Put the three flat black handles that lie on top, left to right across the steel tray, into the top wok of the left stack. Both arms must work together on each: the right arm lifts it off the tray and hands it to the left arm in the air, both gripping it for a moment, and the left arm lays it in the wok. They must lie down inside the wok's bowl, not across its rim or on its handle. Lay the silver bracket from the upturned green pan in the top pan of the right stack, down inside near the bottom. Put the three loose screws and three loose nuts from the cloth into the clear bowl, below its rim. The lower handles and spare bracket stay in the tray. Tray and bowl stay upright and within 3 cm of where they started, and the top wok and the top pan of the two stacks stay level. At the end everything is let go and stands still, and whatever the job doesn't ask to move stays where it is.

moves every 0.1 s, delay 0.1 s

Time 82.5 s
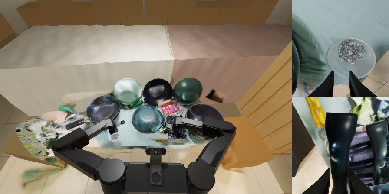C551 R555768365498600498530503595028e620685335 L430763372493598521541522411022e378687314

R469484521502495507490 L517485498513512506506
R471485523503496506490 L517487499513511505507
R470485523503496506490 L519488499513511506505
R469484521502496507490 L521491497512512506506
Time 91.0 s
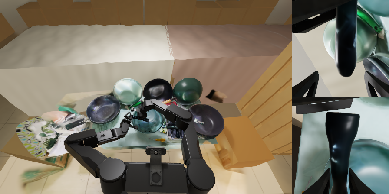C551 R482750393457590489489507599028e563689359 L461738395513517598458590490069e387697325

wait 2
L506504500
L512507500
L519510501499501499494
L522513501499501500494
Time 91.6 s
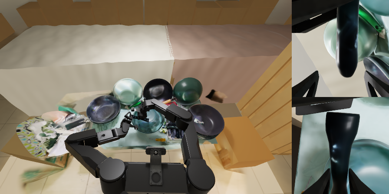C551 R482750393457590489489507599028e563689359 L462738396512516598458590491068e388698326

L516515500
L510514498
L508514497
L508512498
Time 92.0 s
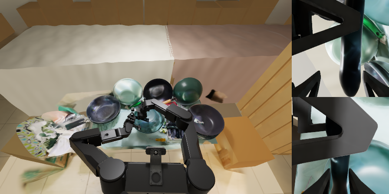C551 R482750393457590489489507599028e563689359 L467739396512516598458590491063e391701330

L511514498
L511513498
L510513498
L510513497
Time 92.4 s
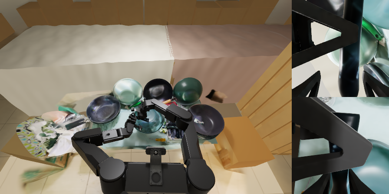C551 R482750393457590489489507599028e563689359 L470741397512516598458590490063e393702332

L508512497
L505510497499501500482
L503508498499501500482
L502508498499501501492
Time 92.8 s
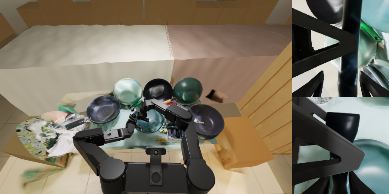C551 R482750393457590489489507599028e563689359 L471742396513516598459590490048e394703333

L502508498
L502507498
L502506498
L503504498499500500460
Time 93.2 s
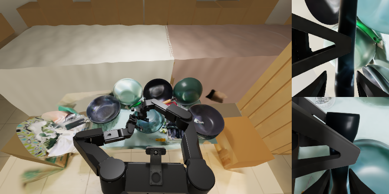C551 R482750393457590489489507599028e563689359 L471743396513517598458590490044e395704333

L502501499500500500460
L502501500500501500471
L502500500500501499479
L501500499500500500479
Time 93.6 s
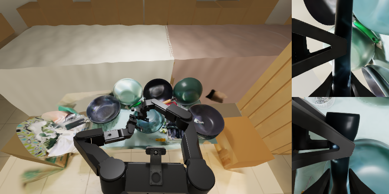C551 R482750393457590489489507599028e563689359 L471744396513517598458590490021e395704333

L501500499500500500479
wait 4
R500500499500500500521
R500500499500500500521
R500500499500499500519
L499498501
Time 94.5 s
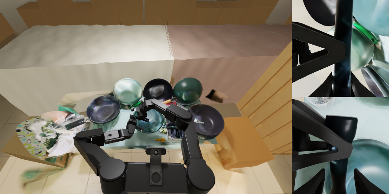C551 R482750393457590489489507599045e563689359 L472745396513518598458590489021e395705333

L498497501
L498497501
L498497501
R506490502 L489498500
R511480503 L479499498
R520480506501501499500 L465499499
